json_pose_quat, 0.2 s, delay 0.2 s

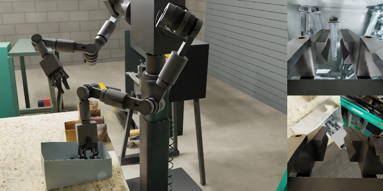R 529 -64 328, -26 72 -64, -78 24 58, 24. L 489 264 53, 0 14 -99, 100 3 1, 15. Base. Camera 759 1609 889, -35 -87 -34, -93 37 0
{"right": {"position": [0.529, -0.064, 0.328], "rotation": [0.075, -0.456, 0.783, 0.416], "gripper": 0.024}, "left": {"position": [0.489, 0.264, 0.053], "rotation": [0.046, -0.693, -0.717, -0.051], "gripper": 0.015}, "base": [0.000, 0.000, 0.000]}

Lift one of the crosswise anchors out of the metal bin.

{"right": {"rotation": [0.074, -0.456, 0.784, 0.415], "gripper": 0.027}, "left": {"position": [0.488, 0.269, 0.030], "rotation": [0.047, -0.694, -0.717, -0.051], "gripper": 0.018}}
